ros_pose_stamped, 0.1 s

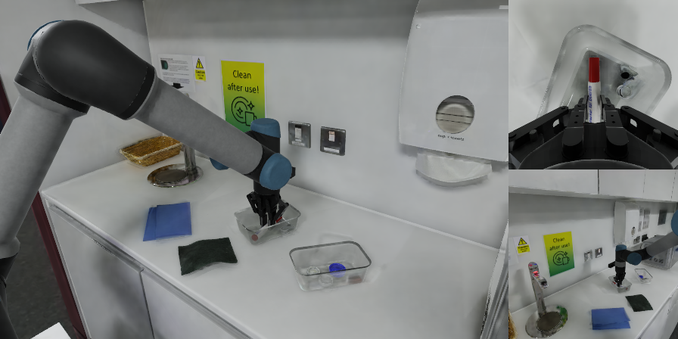R 670 -1 28, 0 -1 -100, 11 -99 0, 17. Camera 45 -556 573, 66 63 -41, 68 -73 -3
pose: {position: {x: 0.6697, y: -0.0010, z: 0.0277}, orientation: {x: 0.998, y: 0.056, z: -0.002, w: 0.003}}
gripper: {position: 0.0169}

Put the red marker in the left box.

pose: {position: {x: 0.6698, y: -0.0012, z: 0.0347}, orientation: {x: 0.998, y: 0.060, z: -0.002, w: 0.003}}
gripper: {position: 0.0279}
